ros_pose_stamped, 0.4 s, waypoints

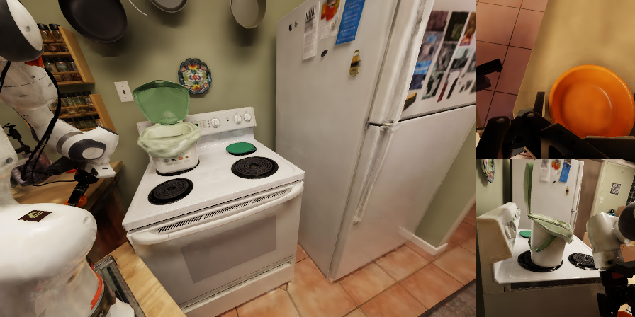R 71 484 15, -58 26 -77, 41 91 0, 88. Camera 98 -396 394, 70 57 -42, 60 -80 -9
pose: {position: {x: 0.0711, y: 0.4841, z: 0.0149}, orientation: {x: -0.199, y: -0.919, z: -0.070, w: 0.333}}
gripper: {position: 0.0877}

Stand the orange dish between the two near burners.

pose: {position: {x: 0.0702, y: 0.4832, z: 0.0150}, orientation: {x: -0.198, y: -0.919, z: -0.070, w: 0.332}}
gripper: {position: 0.0840}
